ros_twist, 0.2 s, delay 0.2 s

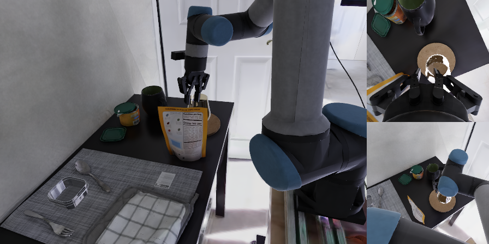R 423 -256 125, 9 14 -99, -49 -85 -16, 38. Camera 173 506 536, 30 -79 -54, -94 -32 -6

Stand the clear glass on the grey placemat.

twist: {linear: {x: -0.001, y: 0.002, z: -0.008}, angular: {x: -0.01, y: 0.01, z: 0.00}}
gripper: {position: 0.000}
